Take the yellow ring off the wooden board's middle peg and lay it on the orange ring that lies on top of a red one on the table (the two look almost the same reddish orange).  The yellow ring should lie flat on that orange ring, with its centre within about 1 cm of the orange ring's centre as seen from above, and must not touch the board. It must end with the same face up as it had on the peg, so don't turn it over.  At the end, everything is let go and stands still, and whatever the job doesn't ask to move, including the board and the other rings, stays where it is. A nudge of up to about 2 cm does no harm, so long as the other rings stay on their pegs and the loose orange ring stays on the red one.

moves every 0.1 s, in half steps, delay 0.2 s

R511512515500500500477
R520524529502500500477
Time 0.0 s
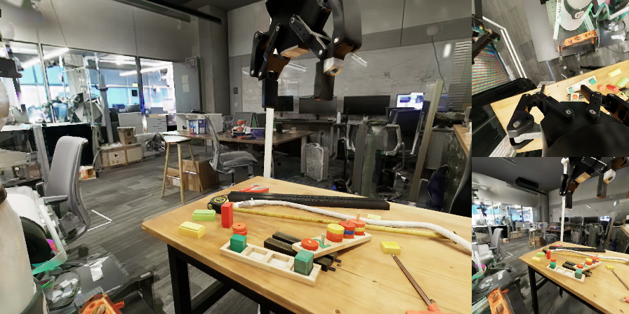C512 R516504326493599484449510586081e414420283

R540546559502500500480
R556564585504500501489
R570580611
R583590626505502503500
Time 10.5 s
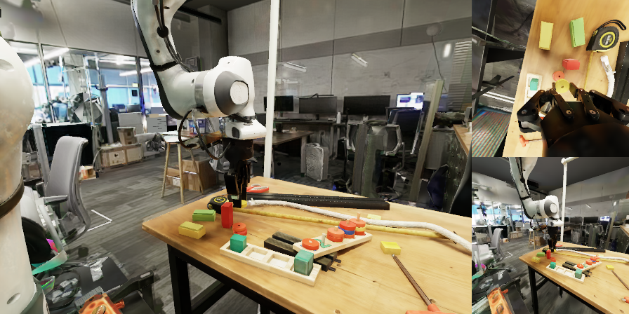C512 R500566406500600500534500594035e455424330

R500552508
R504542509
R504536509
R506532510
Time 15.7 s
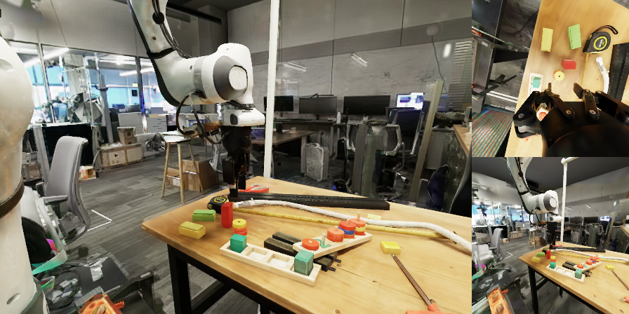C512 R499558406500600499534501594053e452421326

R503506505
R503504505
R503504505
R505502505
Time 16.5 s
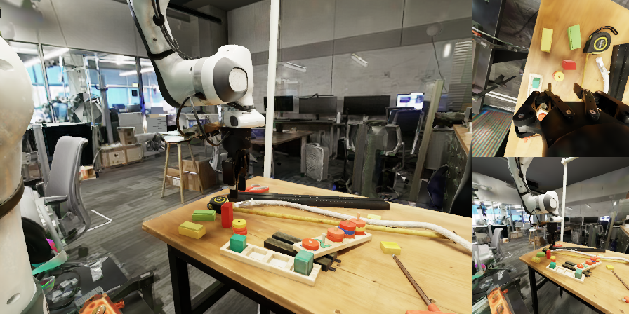C512 R499558406499600499534501594053e452421326

hold
hold
hold
hold
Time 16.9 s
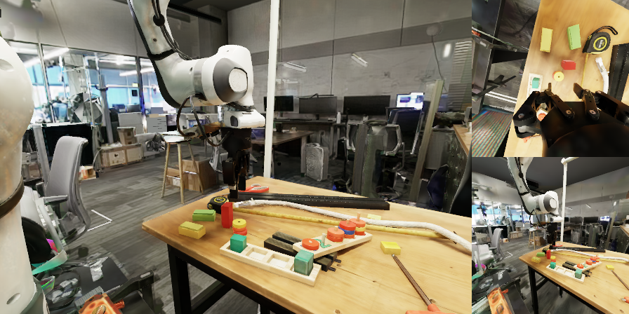C512 R499558406499600499534501594053e452421326

hold
hold
hold
hold
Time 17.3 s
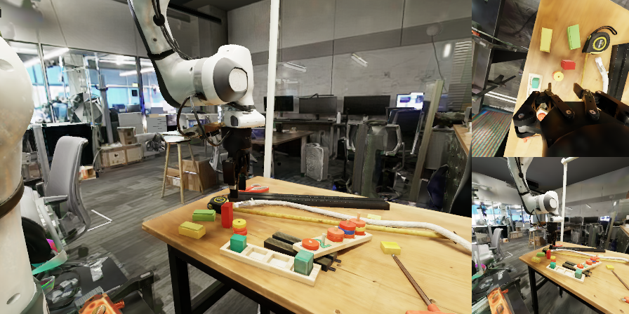C512 R500558407500600500534500594053e452421326

hold
hold
hold
hold
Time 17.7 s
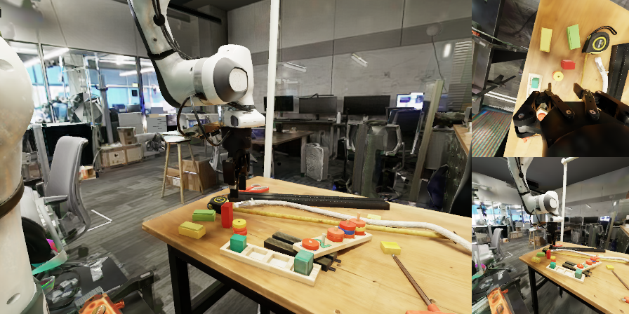C512 R500558407500600500534500594053e452421326

done
